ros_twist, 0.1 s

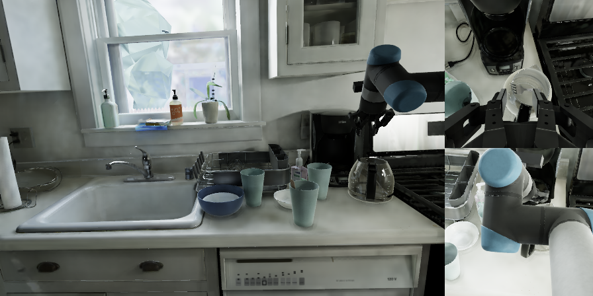R 602 -241 263, 39 -44 -81, -68 -73 7, 36. Camera 61 629 426, 86 -47 -22, -49 -87 -5

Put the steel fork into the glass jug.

twist: {linear: {x: 0.000, y: 0.000, z: 0.000}, angular: {x: 0.00, y: 0.00, z: 0.00}}
gripper: {position: 0.036}
